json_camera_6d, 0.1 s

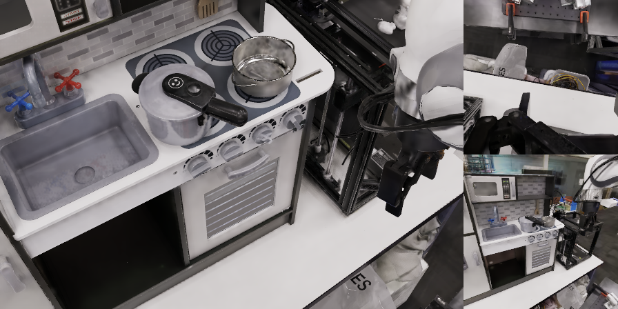R 253 56 816, 6 73 68, -68 53 -50, 87. Camera 1344, 0 -59 -81
{"arm": {"position": [0.253, 0.056, 0.816], "rotation": [0.727, 0.437, -0.530, -0.684, 0.530, -0.502], "gripper": 0.087}}

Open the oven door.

{"arm": {"position": [0.243, 0.065, 0.824], "rotation": [0.751, 0.385, -0.536, -0.660, 0.462, -0.593], "gripper": 0.087}}
